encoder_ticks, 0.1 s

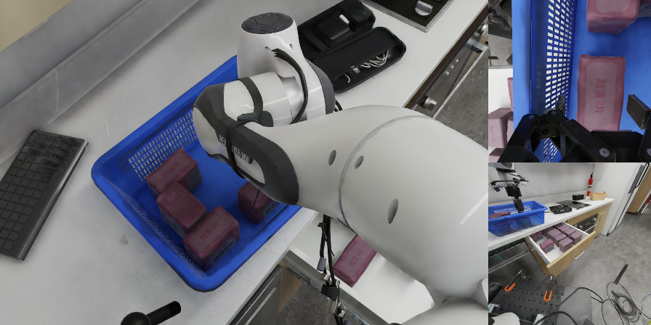R joints 9 18 11 -108 -1 116 60, 540 202 87, -18 -1 -98, 64 76 -13, 74. Camera 146 204 851, 49 5 -87, 3 -100 -4
2153,2257,2172,823,2038,3372,2736,74

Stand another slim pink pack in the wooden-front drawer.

2153,2280,2171,818,2040,3409,2738,74
